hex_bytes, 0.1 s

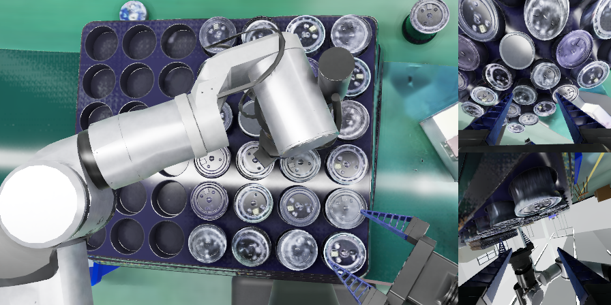R 83 688 -91, -83 32 46, -55 -29 -78, 96. L 6 721 79, 2 100 -2, 75 -1 66, 92. Camera 901, -16 98 7, 99 16 0

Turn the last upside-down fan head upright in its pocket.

80080080080080080011C8A57BF7F481681580F1C5
